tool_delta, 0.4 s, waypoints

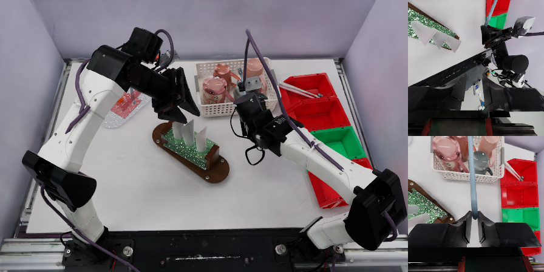R 143 766 508, 2 63 78, 98 -17 11, 12. L -37 630 443, 65 75 14, 75 -66 4, 42. Camera 946, 0 86 52, 100 0 0

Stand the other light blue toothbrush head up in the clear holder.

R467457452494520471488 L502499502500500500501
